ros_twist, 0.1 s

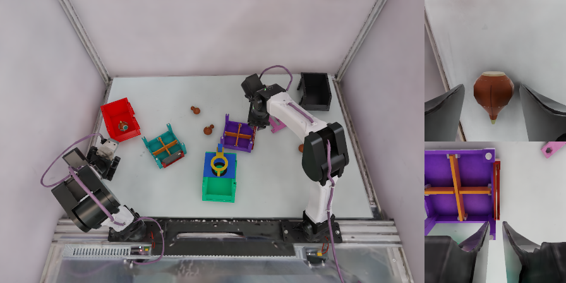R 379 -130 122, 37 -6 -93, -19 -98 -1, 15. L 257 477 30, 72 4 -69, -29 -89 -35, 63. Camera -174 13 968, 50 3 -87, 1 -100 -3

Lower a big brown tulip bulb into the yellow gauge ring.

right_twist: {linear: {x: -0.004, y: 0.005, z: 0.001}, angular: {x: -0.02, y: 0.00, z: 0.00}}
right_gripper: {position: 0.015}
left_twist: {linear: {x: 0.000, y: 0.000, z: 0.000}, angular: {x: 0.00, y: 0.00, z: 0.00}}
left_gripper: {position: 0.063}
